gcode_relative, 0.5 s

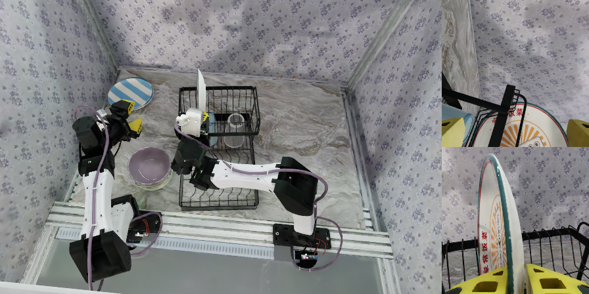R 266 73 320, 99 -16 2, -16 -99 3, 8. L 291 298 265, 92 -36 -16, 21 10 97, 66. Camera -195 -22 947, 49 3 -87, 9 -100 1

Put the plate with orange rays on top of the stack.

T1 G91 G1 X0.2 Y-1.4 Z13.9 A0.4 B0.0 C0.3 S0.0
T2 G91 G1 X-42.5 Y-28.8 Z43.6 A-1.1 B-9.1 C-6.2 S67.2
